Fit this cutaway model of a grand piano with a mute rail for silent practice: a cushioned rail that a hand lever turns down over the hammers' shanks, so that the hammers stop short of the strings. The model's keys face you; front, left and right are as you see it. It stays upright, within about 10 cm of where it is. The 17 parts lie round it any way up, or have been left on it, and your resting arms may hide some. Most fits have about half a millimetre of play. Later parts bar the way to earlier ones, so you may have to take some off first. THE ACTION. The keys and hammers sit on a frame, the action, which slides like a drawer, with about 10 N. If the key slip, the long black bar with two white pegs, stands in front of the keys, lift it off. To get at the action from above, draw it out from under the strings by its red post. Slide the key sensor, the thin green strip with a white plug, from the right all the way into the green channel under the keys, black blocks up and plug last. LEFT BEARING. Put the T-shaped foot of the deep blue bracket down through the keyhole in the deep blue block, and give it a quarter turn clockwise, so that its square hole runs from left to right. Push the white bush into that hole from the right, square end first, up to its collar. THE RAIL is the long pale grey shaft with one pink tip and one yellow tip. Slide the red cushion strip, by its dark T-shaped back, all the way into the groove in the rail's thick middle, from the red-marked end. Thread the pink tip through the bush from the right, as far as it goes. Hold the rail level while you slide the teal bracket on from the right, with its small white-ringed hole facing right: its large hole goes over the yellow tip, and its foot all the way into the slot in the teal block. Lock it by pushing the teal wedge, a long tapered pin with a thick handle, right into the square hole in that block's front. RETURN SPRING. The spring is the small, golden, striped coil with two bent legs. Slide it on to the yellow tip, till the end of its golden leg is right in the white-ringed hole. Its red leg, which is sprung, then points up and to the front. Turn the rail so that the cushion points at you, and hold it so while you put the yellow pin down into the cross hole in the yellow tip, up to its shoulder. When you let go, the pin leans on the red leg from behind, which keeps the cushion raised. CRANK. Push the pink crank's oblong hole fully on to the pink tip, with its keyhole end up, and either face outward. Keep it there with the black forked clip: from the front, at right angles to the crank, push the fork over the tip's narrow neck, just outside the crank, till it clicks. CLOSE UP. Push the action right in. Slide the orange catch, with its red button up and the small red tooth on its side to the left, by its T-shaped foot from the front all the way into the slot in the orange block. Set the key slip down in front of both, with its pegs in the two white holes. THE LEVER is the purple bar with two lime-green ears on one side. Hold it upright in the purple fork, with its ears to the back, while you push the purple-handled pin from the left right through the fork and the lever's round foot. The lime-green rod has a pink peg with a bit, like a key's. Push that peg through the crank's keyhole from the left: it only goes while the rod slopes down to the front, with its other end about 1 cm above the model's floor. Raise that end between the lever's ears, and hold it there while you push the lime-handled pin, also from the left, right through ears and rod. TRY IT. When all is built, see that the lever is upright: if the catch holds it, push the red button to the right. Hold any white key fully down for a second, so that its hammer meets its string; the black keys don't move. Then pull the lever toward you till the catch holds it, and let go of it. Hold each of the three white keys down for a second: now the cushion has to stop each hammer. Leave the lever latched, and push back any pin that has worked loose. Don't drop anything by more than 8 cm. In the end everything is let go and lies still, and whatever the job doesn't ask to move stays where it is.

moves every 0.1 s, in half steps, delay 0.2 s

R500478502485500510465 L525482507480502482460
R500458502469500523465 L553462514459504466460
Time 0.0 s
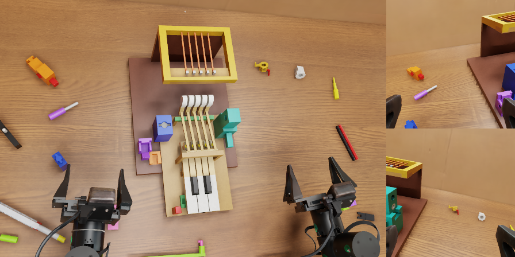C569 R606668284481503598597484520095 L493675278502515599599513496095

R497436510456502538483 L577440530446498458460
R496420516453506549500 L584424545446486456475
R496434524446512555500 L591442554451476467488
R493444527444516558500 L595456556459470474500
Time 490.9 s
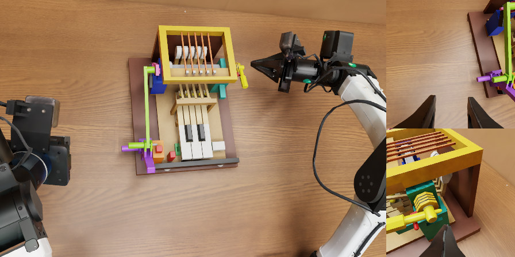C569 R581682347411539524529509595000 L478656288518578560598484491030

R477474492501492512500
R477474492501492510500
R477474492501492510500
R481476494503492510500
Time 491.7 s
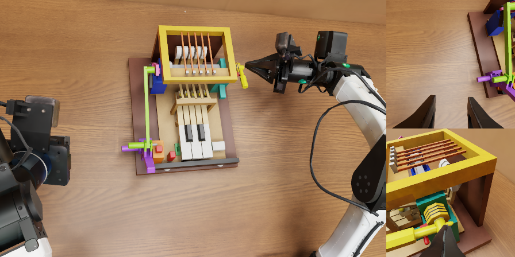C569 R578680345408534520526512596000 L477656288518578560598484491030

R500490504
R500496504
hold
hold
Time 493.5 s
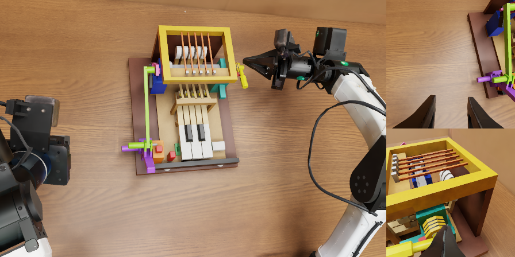C569 R575678346407532520523507597000 L477656288518578560598485491030

R487512489490504499500
R487508487490504499500
R483506486492502499500
R486506484492502499500
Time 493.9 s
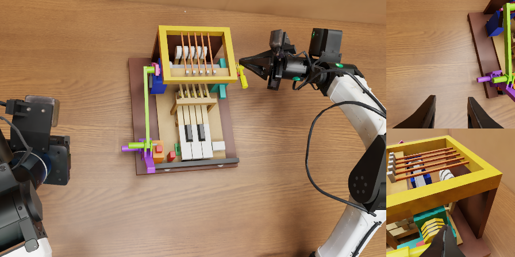C569 R573679346408532520524507597000 L477656288518578560598485491030

R486506484492502499500
R486506482492500499500
R486504480492500497500
R486504480492500497500
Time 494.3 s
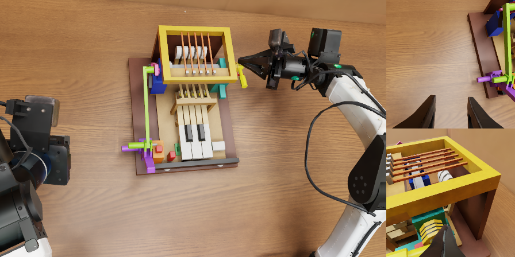C569 R573679347408532521525508597000 L477656288518578560598485491030

R486504482494500497500
R488504483494500499500
R488506485494498501500
R489506487494498501500
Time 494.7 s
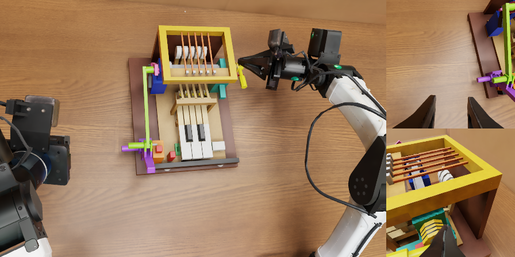C569 R573679347408533522526508596000 L477656288518578560598485491030

R489504489496496502500
R489504489496496504500
R489504489498496504500
R489504489498496504500
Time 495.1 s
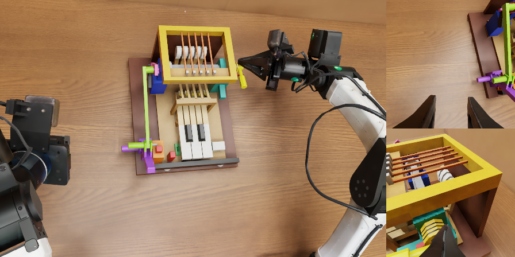C569 R573679346409534523527508596000 L477656288518578560598485491030

R489504491496496504500
R489504491496496502500
R489504491496496502500
R489502491496496502500
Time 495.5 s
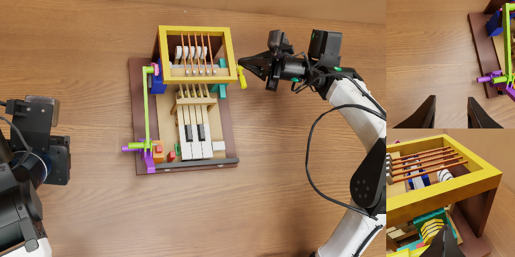C569 R573679346409534523527508596000 L477656288518578560598485491030

R489502491498496502500
R489502491498494504500
R489504491498494504500
R526494505498498502530
R564486519498502500530
R579468512500506498519
R593452518513516493500
R605444517515522490500
R607430515516526486500
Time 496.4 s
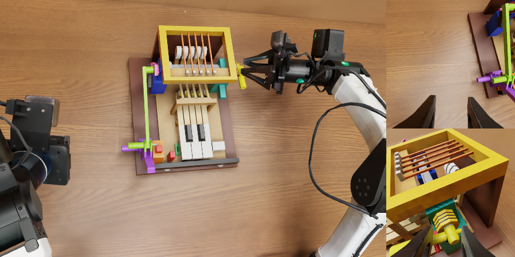C569 R576679343409538518527519594029 L477656288518578560598485491030

R623418499510536479500
R639416480502546476500
R651422461493554473500
R654426452489560471500
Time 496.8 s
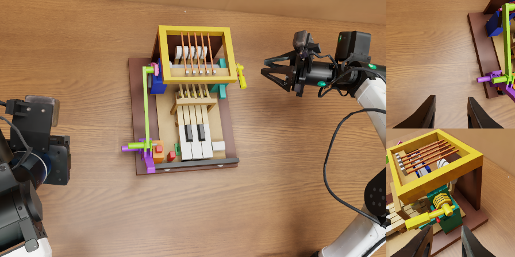C569 R588672340414543527538520590029 L477656288518578560598484491030

R647440439487562470500
R642450430485564472500
R637460420483566474500
R634466413483568474500
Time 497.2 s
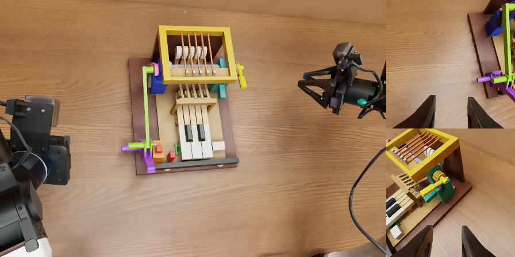C569 R607661326431558544565523572029 L477656288518578560598484491030

R625474404483570474500
R619478398483570474500
R607486403482566476500
R598490412486562478500
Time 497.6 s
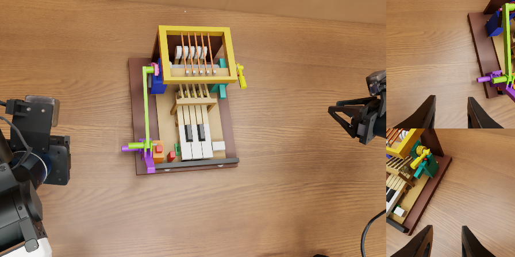C569 R619658310450569552584523549029 L477656288518578560598484491030

R576494450492544483500
R559494478497530488500
R546494499501518490500
R542494500501514492500
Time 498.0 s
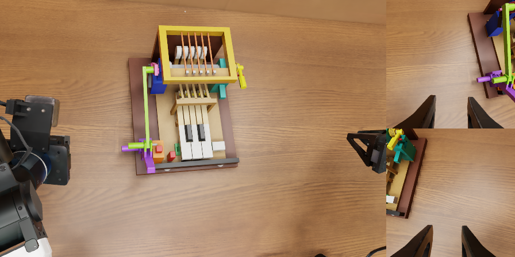C569 R627657297468577556594520527029 L477656288518578560598484491030

R540488502503514492500
R540488502505512492500
R530486505505508492500
R519486506505504494500
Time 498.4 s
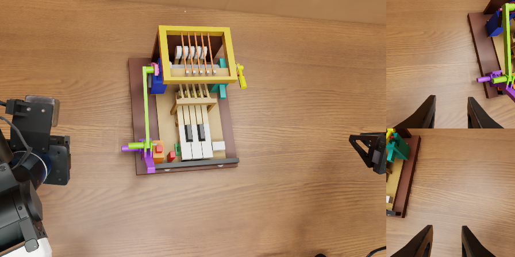C569 R631658296472578556596519521029 L477656288518578560598484491030

R511486507507502495500
R507484507506500497500
R504486504
R502490504
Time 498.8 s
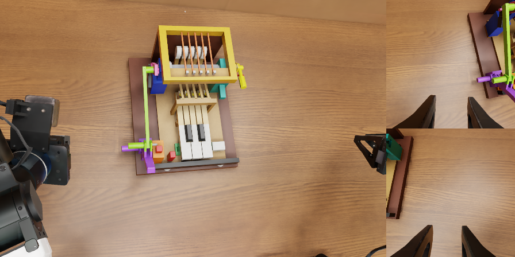C569 R633658296475578557597517519029 L477656288518578560598484491030

R498496502
hold
hold
hold
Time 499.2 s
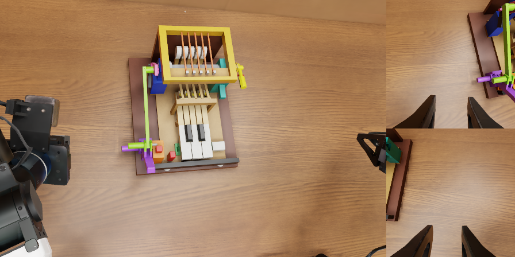C569 R633656297475578558597516519029 L477656288518578560598484491030

hold
hold
hold
hold
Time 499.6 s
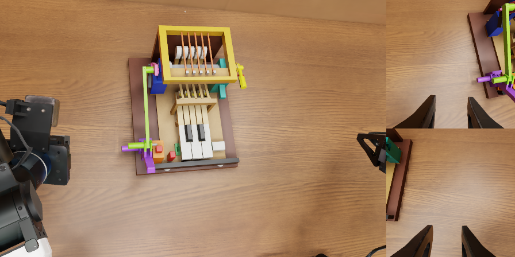C569 R633656297475578558597516519029 L477656288518578560598484491030

hold
hold
hold
hold
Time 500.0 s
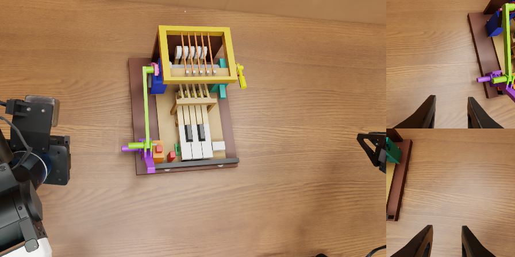C569 R633656297475578558597516519029 L477656288518578560598484491030

hold
hold
hold
hold
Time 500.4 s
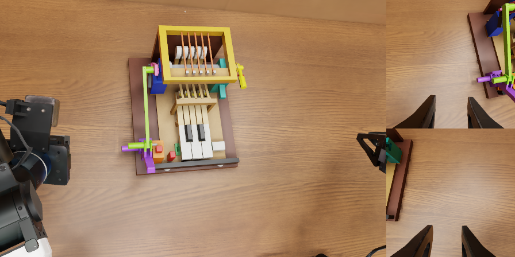C569 R633656297475578558597516519029 L477656288518578560598484491030

done
